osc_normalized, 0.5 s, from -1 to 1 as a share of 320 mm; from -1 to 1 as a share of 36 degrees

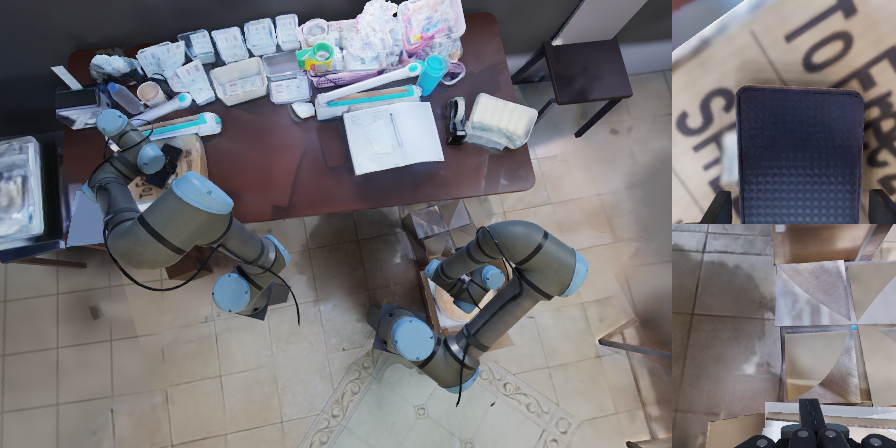R 347 -493 -221, 32 19 -93, 50 -87 0, 0. L 358 687 98, -8 4 -100, 9 100 3, 87. Camera 81 -27 1258, 19 5 -98, 24 -97 0

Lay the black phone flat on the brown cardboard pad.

[0.000, 0.000, 0.000, 0.000, 0.000, 0.000, 1.00, -0.001, 0.002, 0.095, 0.000, 0.000, 0.000, -1.00]
